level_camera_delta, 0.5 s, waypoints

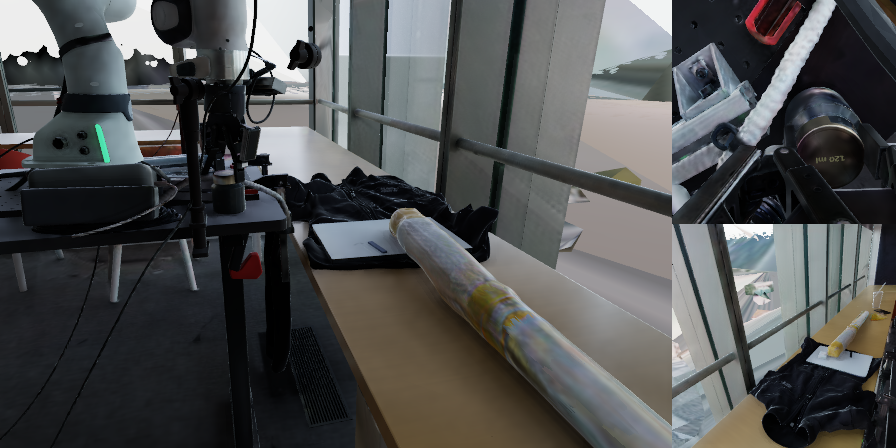R -197 184 812, 0 100 0, 83 0 -56, 47. Camera 357, 0 32 95, 100 -1 0

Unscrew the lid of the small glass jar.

R501501502500500500460
